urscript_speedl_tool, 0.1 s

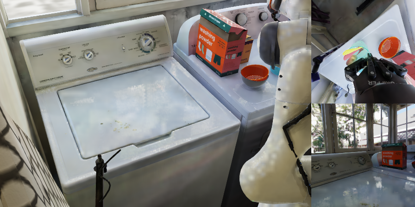R 558 627 1102, 2 100 3, -98 1 21, 4. Camera 774, 0 62 79, 100 0 0

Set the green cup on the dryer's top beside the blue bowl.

speedl(in_tool([-0.002, -0.002, 0.018, 0.02, -0.03, -0.02]), a=5)
rq_move(255)
